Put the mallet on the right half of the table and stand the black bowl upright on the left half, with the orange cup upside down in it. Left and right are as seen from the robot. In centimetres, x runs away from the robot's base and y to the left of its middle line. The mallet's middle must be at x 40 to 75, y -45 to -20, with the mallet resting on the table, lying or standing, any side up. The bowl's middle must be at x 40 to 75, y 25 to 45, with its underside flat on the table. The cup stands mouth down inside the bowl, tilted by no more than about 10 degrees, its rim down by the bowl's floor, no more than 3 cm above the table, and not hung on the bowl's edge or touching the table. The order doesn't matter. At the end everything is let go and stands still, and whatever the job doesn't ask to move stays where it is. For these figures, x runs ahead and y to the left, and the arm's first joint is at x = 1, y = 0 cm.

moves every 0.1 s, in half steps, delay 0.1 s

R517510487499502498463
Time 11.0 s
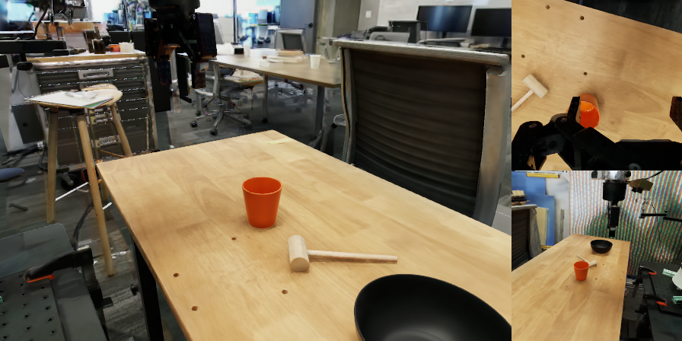C523 R466527395502600492427507568083e391421314

R534518473499504498463
R554530457499504496465
R571538444496506495475
R580544439496504493484
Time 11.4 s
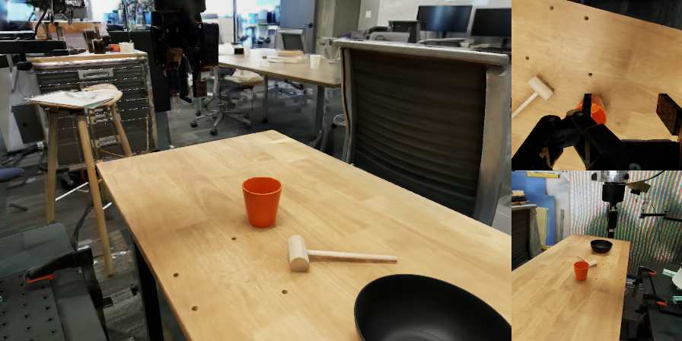C523 R470529392502600492429507570058e392421315

R561534453496502495493
R562534455498502494500
R563534452498502494500
R572538446498502492500
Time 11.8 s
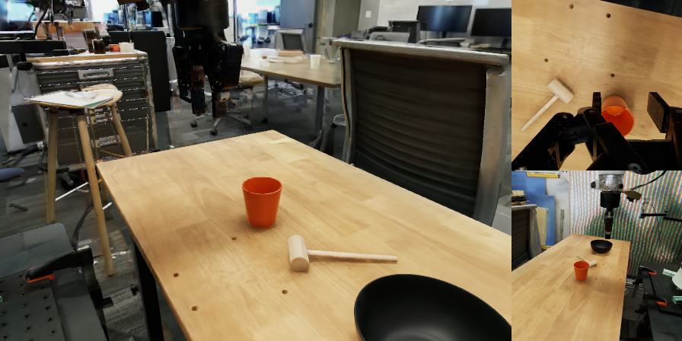C523 R479534385503599490432509573046e396420317

R558530454
R559534454496500495500
R563534452496502495500
R572538446496502495500
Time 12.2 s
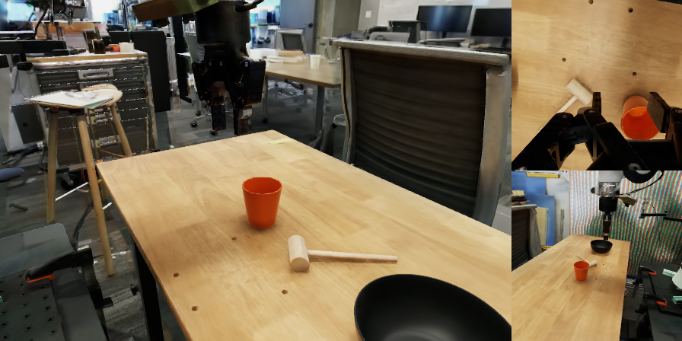C523 R487539378505599489434512574046e400420319

R560530456
R563532452497500497500
R568532453496502495500
R577534449496502493500
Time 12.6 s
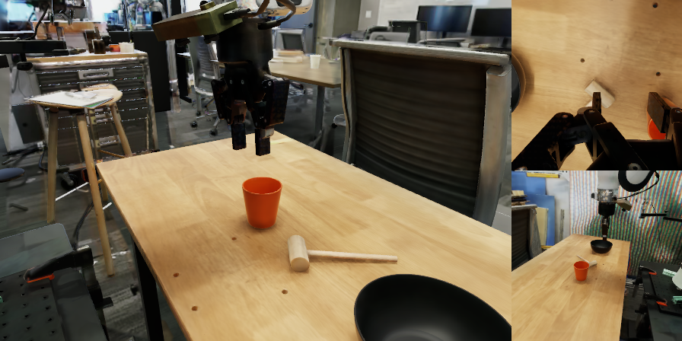C523 R495544371506599488436514576046e405421321

R564528461
R567530458496502495500
R571532457
R579534450496502495500
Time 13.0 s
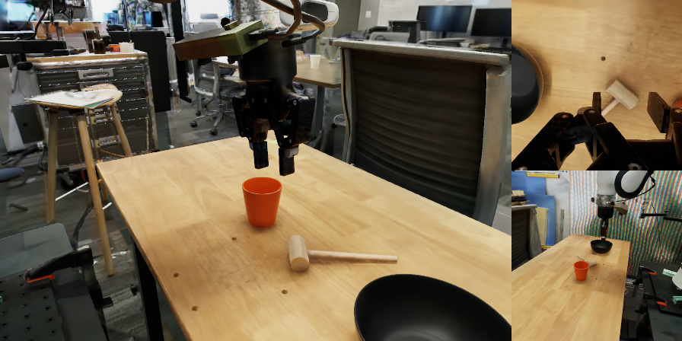C523 R503548365508599486439516577046e410421322

R567528458
R568532455497502497500
R572534454496502495500
R581536447496502495500
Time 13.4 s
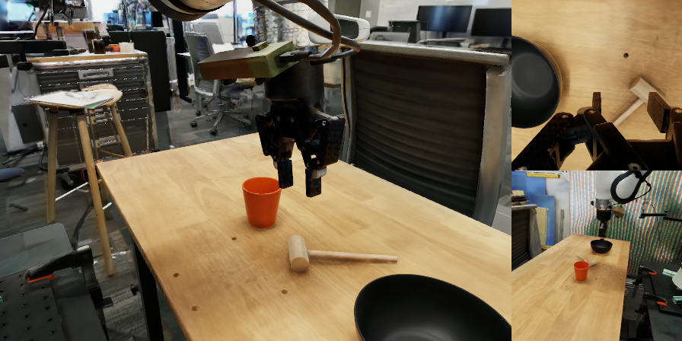C523 R512553358509598485441518579046e417423324

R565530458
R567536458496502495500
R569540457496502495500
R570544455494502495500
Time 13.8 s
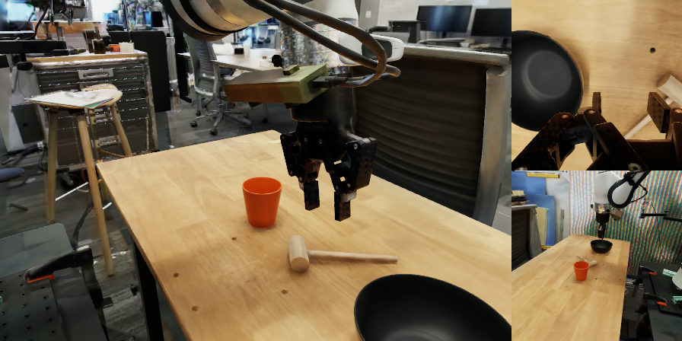C523 R520558352510598483443520580046e424425326

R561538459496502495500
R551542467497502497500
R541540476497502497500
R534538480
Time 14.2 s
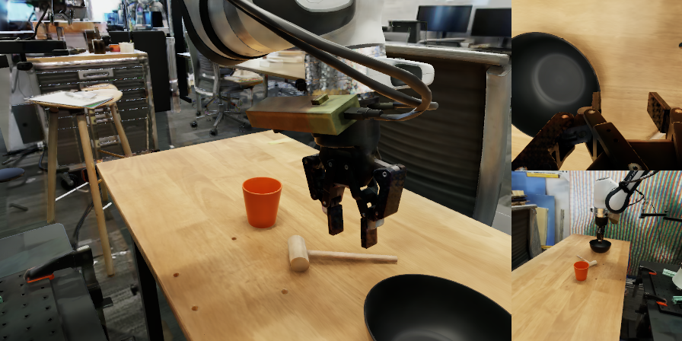C523 R527564346511598482445521581046e432427327

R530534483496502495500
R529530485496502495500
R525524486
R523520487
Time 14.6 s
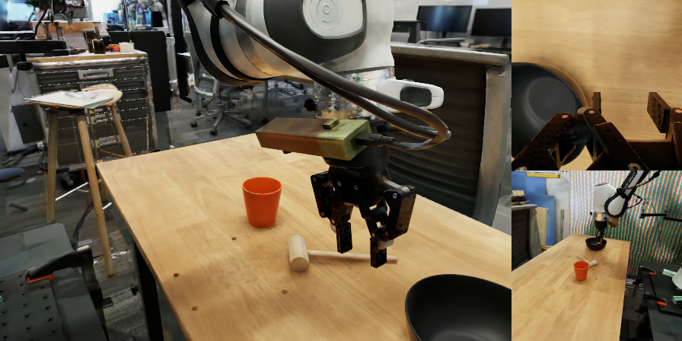C523 R529569344512597480445523581046e436430328

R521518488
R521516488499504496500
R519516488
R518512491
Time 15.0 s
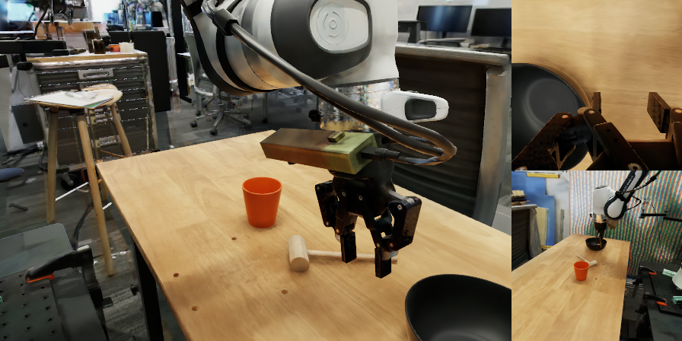C523 R531571343512597480446523581046e439431329

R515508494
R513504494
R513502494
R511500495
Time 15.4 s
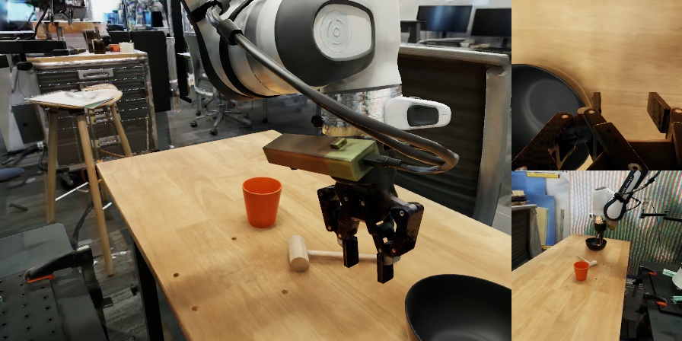C523 R531573342512597480446523581046e440432329

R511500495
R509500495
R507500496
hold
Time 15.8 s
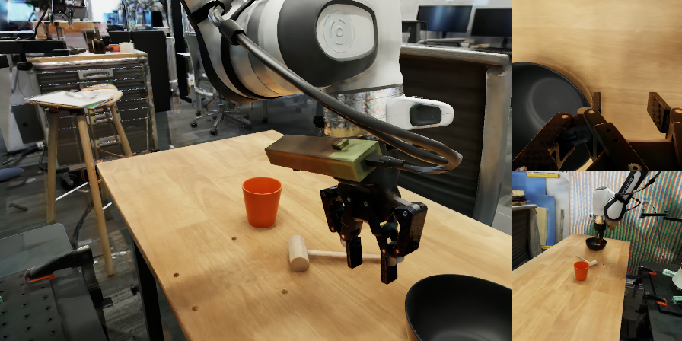C523 R532572342513597479447524581046e440432329

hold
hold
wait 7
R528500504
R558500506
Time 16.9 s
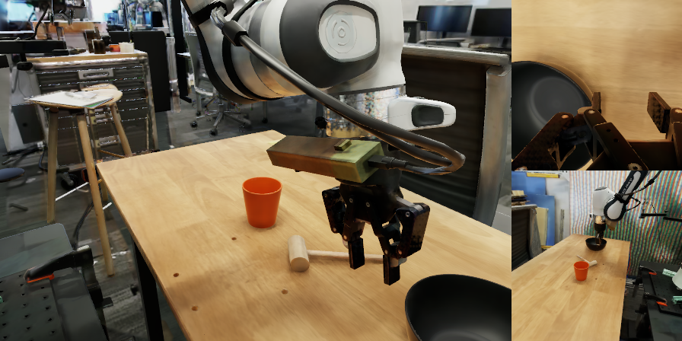C523 R533572342513597479447524581046e441433329

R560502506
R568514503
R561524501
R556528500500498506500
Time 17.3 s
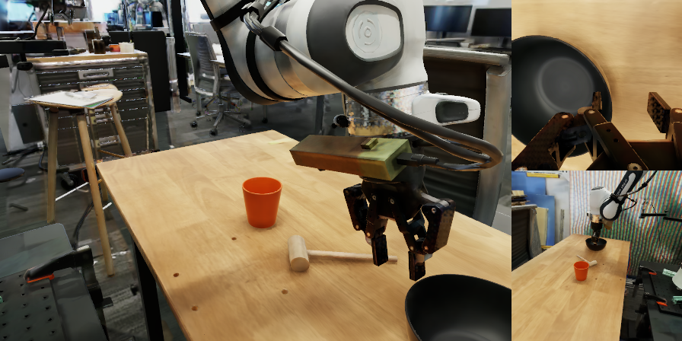C523 R542572342516597480449526582046e445435330

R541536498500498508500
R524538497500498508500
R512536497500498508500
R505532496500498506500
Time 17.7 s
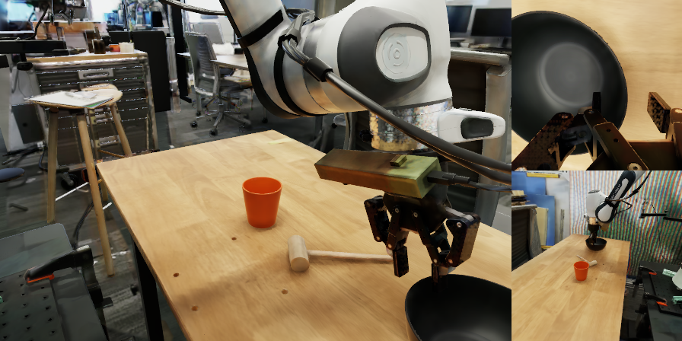C523 R548577342516597479449526582046e451440331

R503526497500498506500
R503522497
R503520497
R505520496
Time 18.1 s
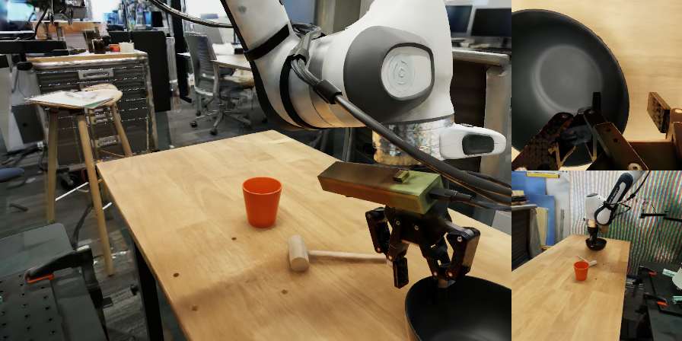C523 R549581342514597478448526582046e453442332

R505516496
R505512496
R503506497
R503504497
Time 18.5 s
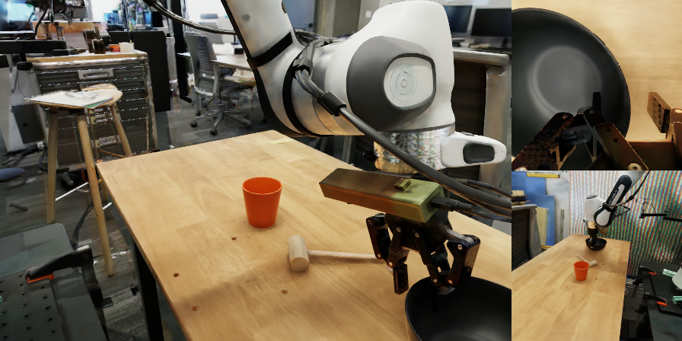C523 R549583341514597478448526582046e455444332

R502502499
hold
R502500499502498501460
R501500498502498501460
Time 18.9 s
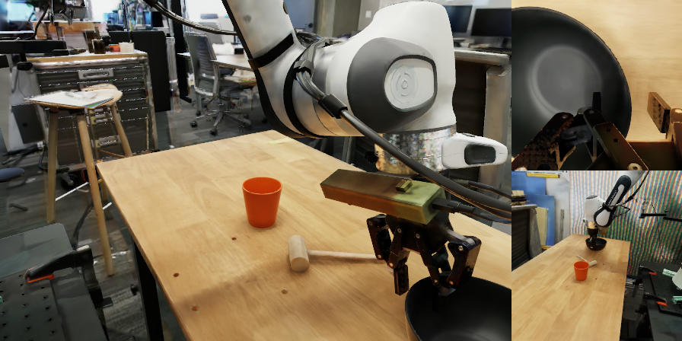C523 R549583341513597479448525581045e455444332

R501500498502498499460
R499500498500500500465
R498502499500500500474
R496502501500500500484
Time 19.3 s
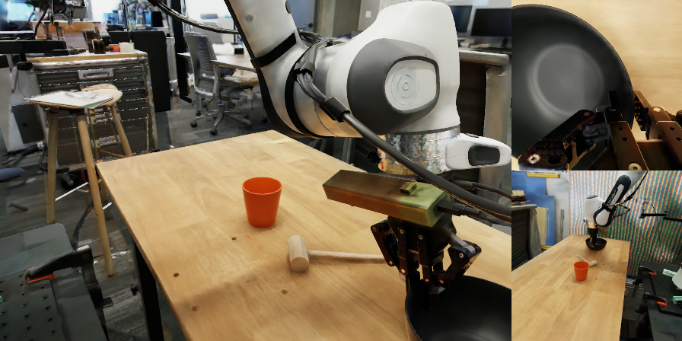C523 R550583341513597479447525581012e455444332

R496500501500500500493
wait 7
R498476501
R498452501
R493406506
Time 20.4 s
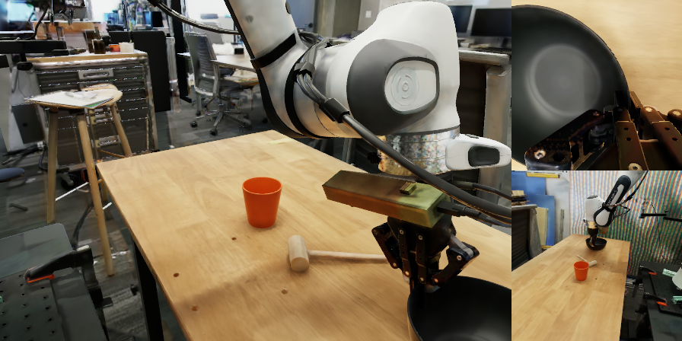C523 R550583341514597480447524581004e455443332

R489362512
R464344535
R441342561
R422384577
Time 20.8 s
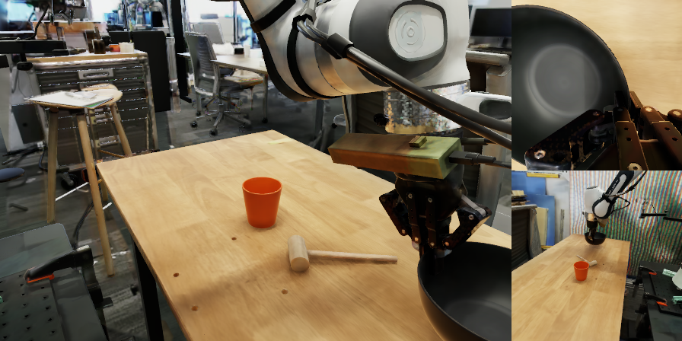C523 R551569344515597480447525581004e448438331

R415424581
R416458576497504505496
R435478550497506503496
R443484548497508503496
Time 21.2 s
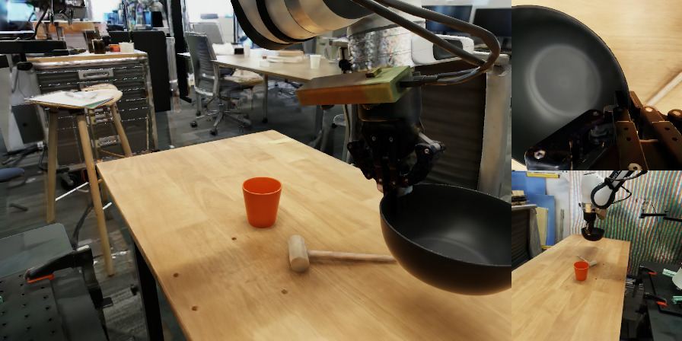C523 R541558358515597482445524580004e439432332

R446484549494508502496
R440482559494508502496
R449478548494506502496
R448476550494506500496
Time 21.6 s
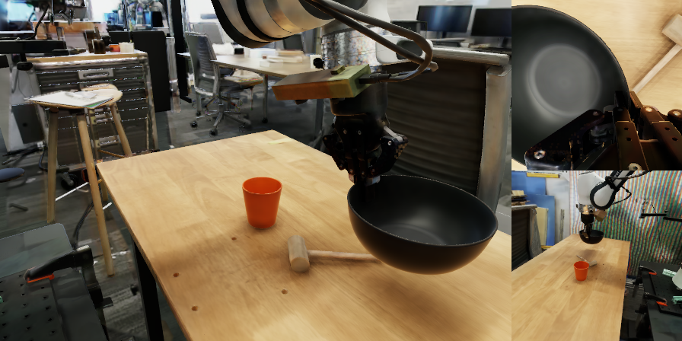C523 R534559368514597482445523581004e436431334

R448476550494506500496
R444476558494506500496
R452478543494506500496
R451478547493506498496
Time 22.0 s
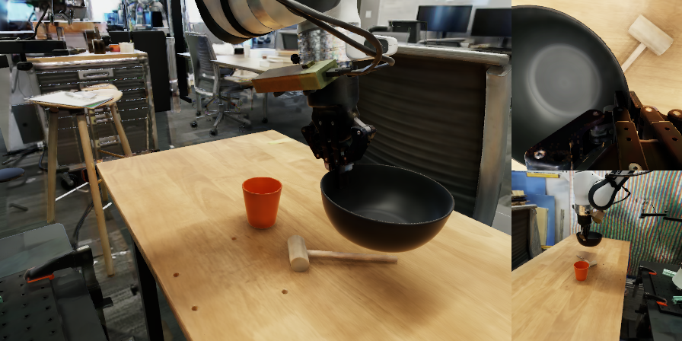C523 R527558378513598482445522581004e434431336

R451478547493506498496
R446478557493506498496
R456478542493506498496
R455476546491506498496
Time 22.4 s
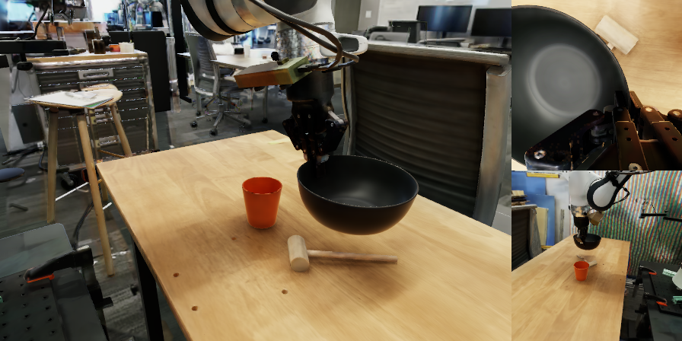C523 R520559388513598483445522581004e432430338

R456476548491506498496
R454476557491506498496
R466474547493506496496
R465476552493506496496
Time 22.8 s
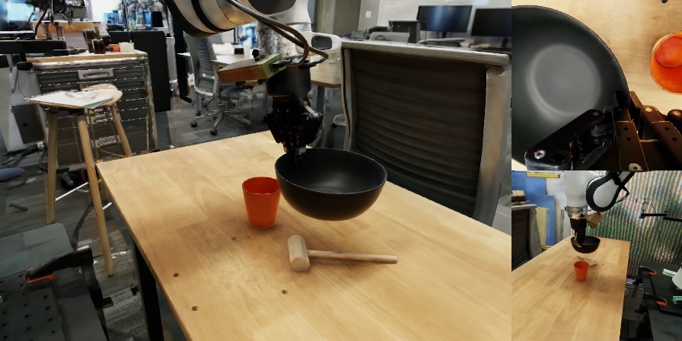C523 R513559397512598482445522581004e431430340

R464478556493506496496
R460480564493506496496
R471482552491506496496
R471484556491506498496
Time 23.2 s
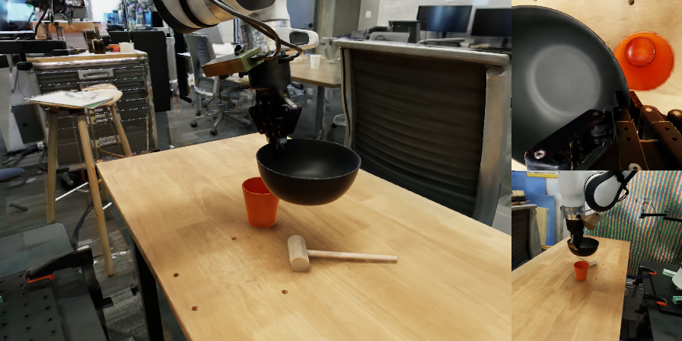C523 R505557407513598482446522581004e429430343

R471488558491506498496
R468488568493506498496
R475490557493506498496
R472490560493506496496
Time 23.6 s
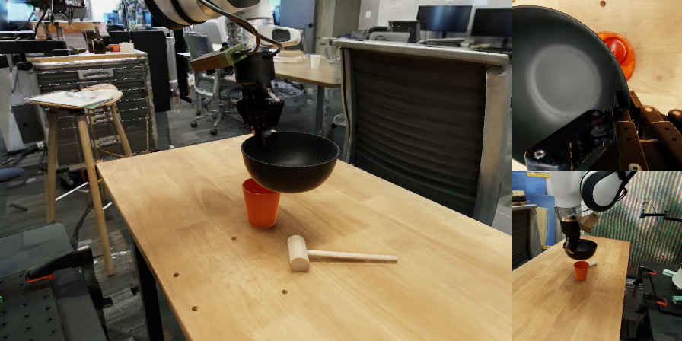C523 R499557416513598482445522581004e428431346

R468490563493506496496
R465488573493506496496
R473488558491506496496
R472488562491506496496
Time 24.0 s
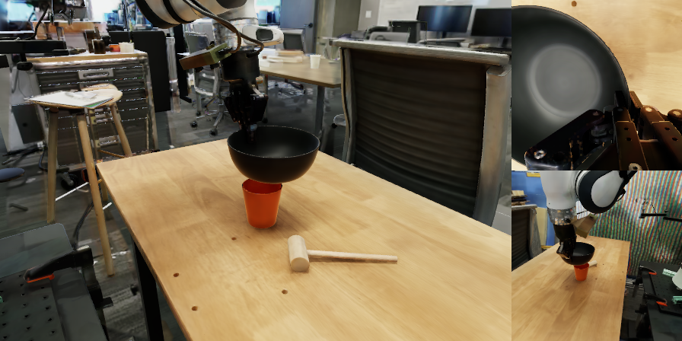C523 R492557426513598482445522581004e428433350

R473488564493508496496
R469488573493508496496
R477490559493508496496
R474490562493506496496
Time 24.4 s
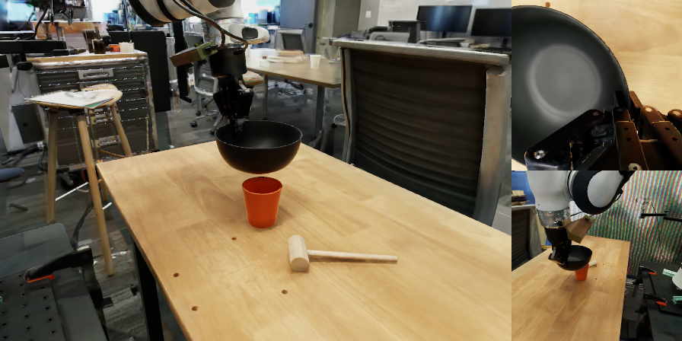C523 R485557436513598482445522581004e428435354

R473490564493506496496
R467488574493506496496
R476488561493506496496
R475490564493508496496
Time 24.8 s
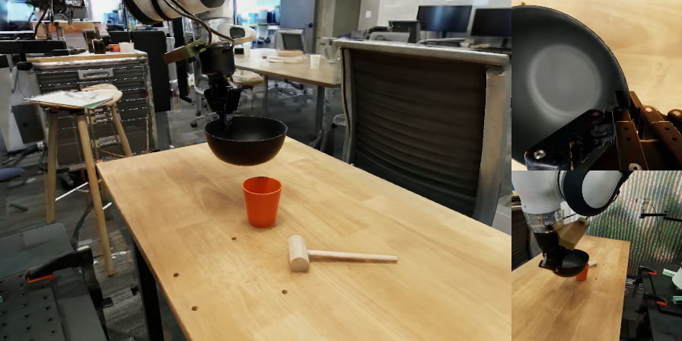C523 R479557446512598482445522580004e428438359

R473490566493508496496
R469492573493508496496
R476492561493508496496
R477502563493508496496
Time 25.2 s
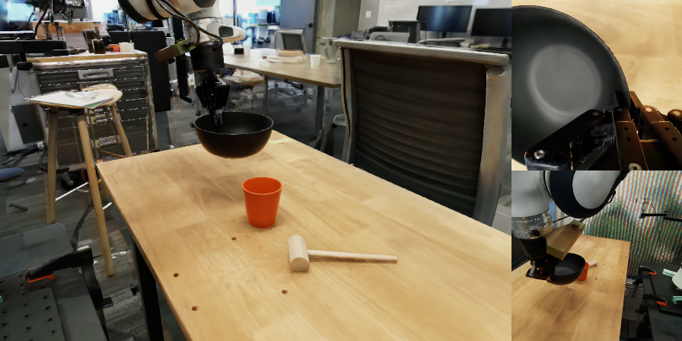C523 R472557455512597481445522580004e427442364

R477514563493508496496
R473522570494508493496
R481518556494508493496
R488536545494506493496
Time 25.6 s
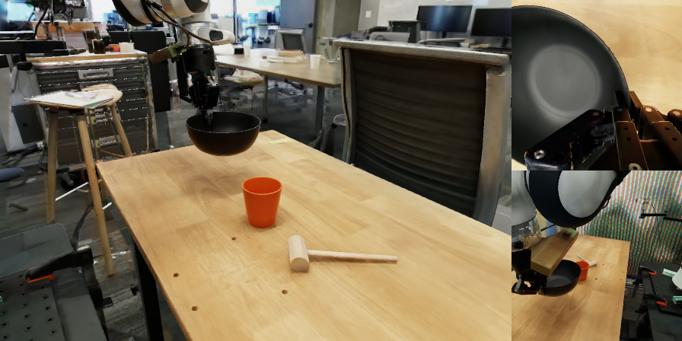C523 R466560465512598481445522581004e427448371

R498552536492506494496
R503564530492506494496
R508554527494508493496
R514552519496508493496
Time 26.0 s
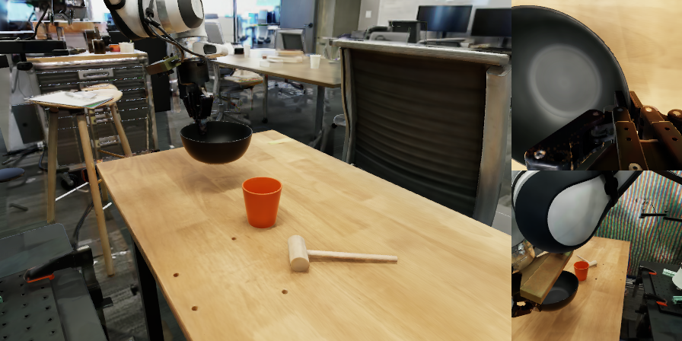C523 R461569470511597480445523580004e427454376

R519542515497506490496
R522536512497506490496
R522530510499506490496
R522526510499506490496
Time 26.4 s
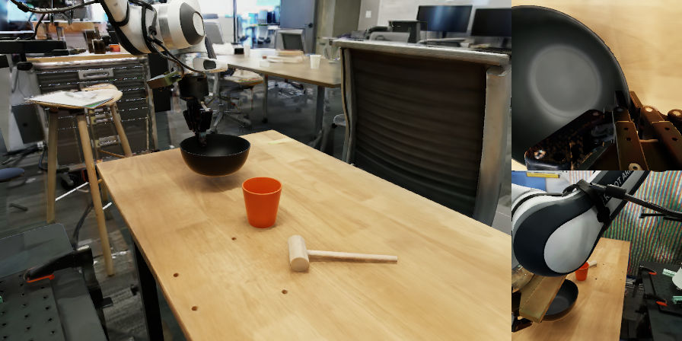C523 R460577471510597478445524580004e428460380

R521520508499506490496
R523516508499506490496
R523512508500504492496
R523512508500504492496
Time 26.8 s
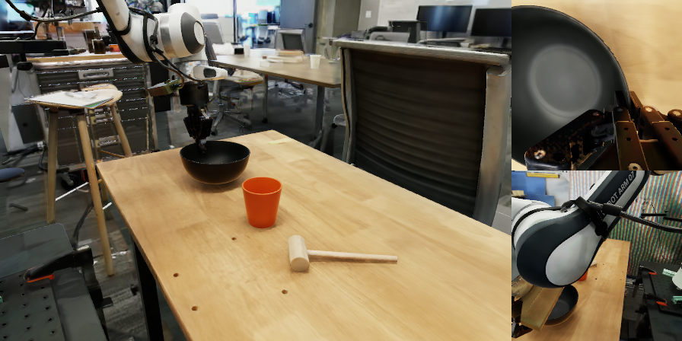C523 R460581471510597478446524580004e429462381

R523512508499504490496
R523508508499504490496
R521502507499504490496
R521500507500504492496
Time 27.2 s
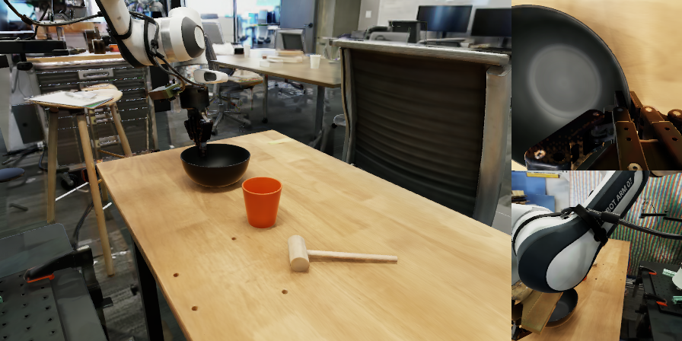C523 R460583472511597478445524580004e429463382

R521500507500506492496
R521500507500506492496
R521500507500506492496
R518500505500504492496
R513498502
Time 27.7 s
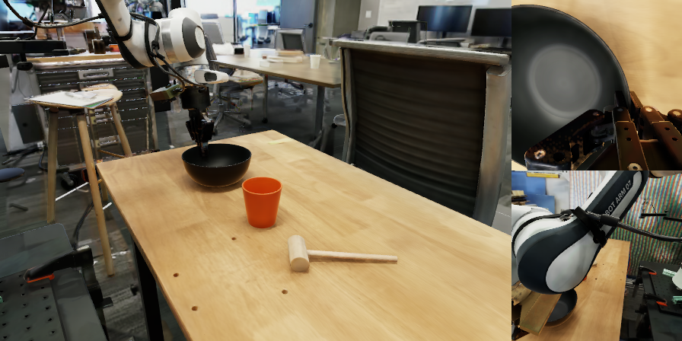C523 R462583472512597478447525581004e429464382

R509498502
R506498500
R504498499
hold
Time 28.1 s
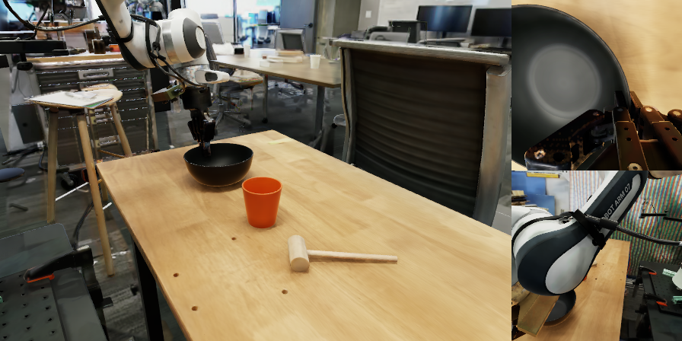C523 R463583473514597478448526582004e429465382

R499498496
R499498496
R499498496
R499498496
R499498496
R499498496
R499498496
R499498496
hold
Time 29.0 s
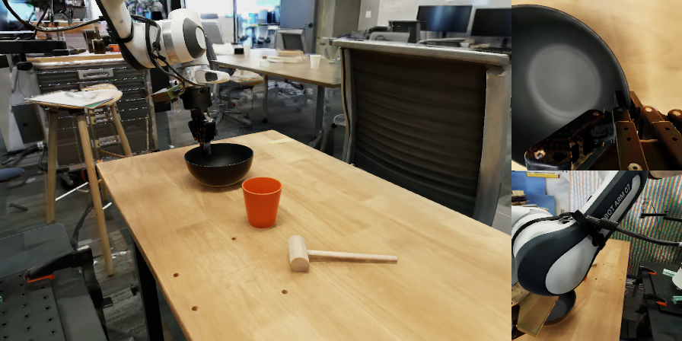C523 R463583473514597478448526582004e429465383

hold
hold
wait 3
R498496501501500502540
R498494501501500502540
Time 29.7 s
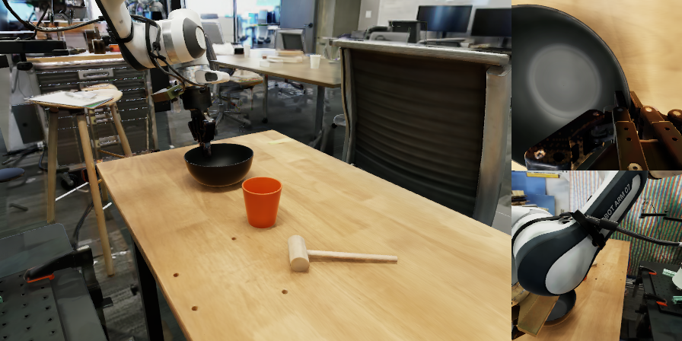C523 R463583472514596478448526582005e429465382

R497470503501500502540
R493448506501502502532
R496406499501504502523
R498372492503508503514
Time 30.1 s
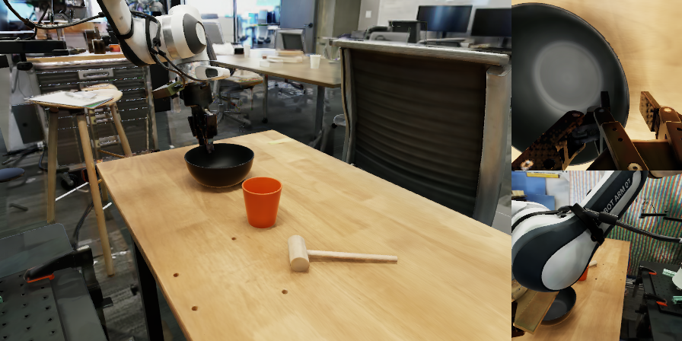C523 R464580473515596477449527582036e429463382

R507384467506510507506
R517408443507514508500
R529438419507514510500
R519472424505510511500
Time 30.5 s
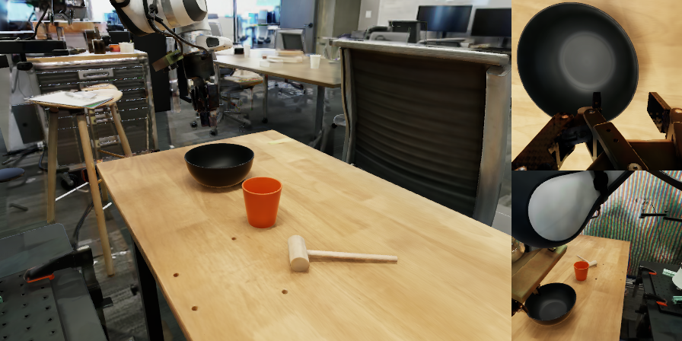C523 R467562471515597479453526585046e427455377

R522490419505510511500
R523502421509508510500
R528506417511508509500
R522506431510506507500
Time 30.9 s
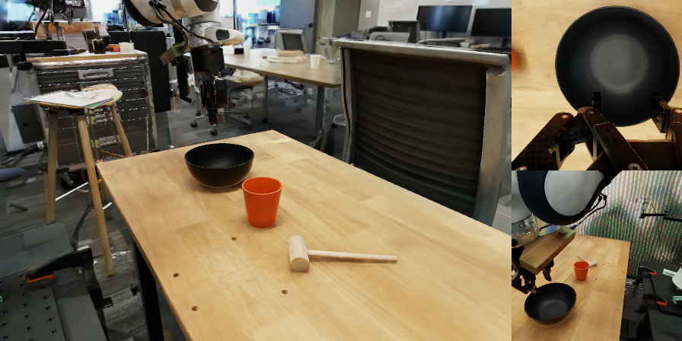C523 R473559460512597477459525588046e429448370

R525504428510506507500
R526502426512506507500
R530502418515508508500
R524502433512506507500
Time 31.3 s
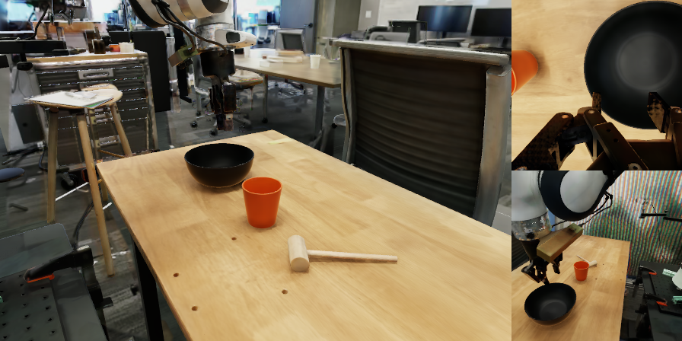C523 R479560450509597478464524590046e430443364

R527500428512506507500
R527500428514508506500
R532500422514508506500
R525500435514506506500
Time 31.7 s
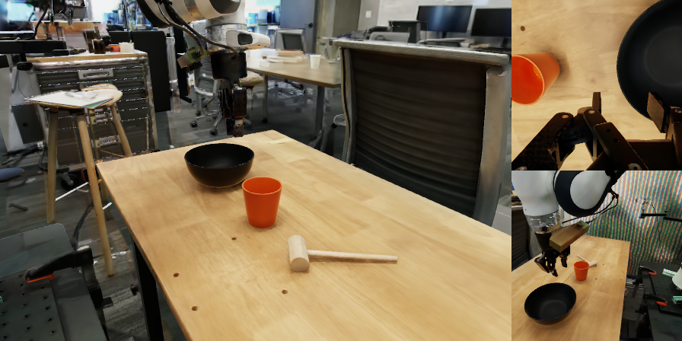C523 R485560439507598480468521592046e430439358

R528500431514506504500
R530500431514506504500
R534500423514508504500
R526500438514506504500
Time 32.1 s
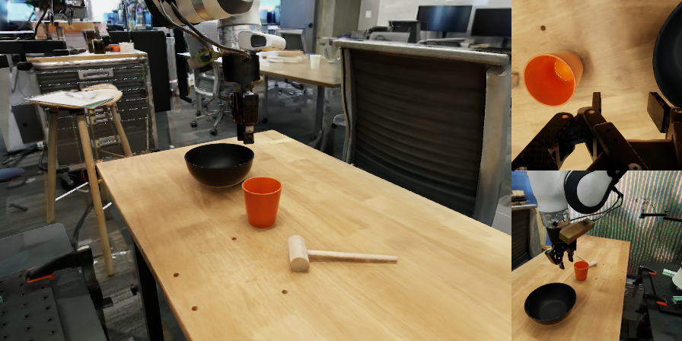C523 R491560429505598481473519594046e431436353

R529500435516506504500
R531500435515508502500
R535500425515508502500
R528500440513506502500
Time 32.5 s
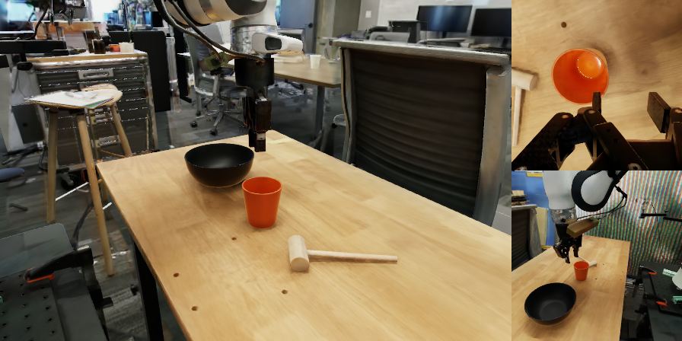C523 R497560418503599484478517596046e431434348

R530498437513506502500
R532498437515508502500
R538498429515508502500
R531500441515506500500
